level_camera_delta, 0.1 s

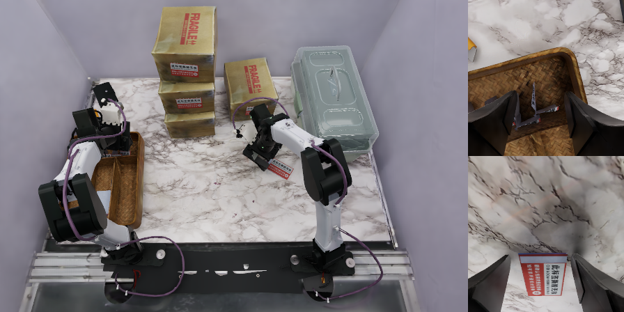R 128 967 480, -14 99 9, 53 0 85, 69. L -393 888 521, 12 70 70, 99 -1 -17, 54. Camera 982, 1 89 46, 100 -1 0

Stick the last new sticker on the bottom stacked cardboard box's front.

R500500500500500500499 L500500500500500500501
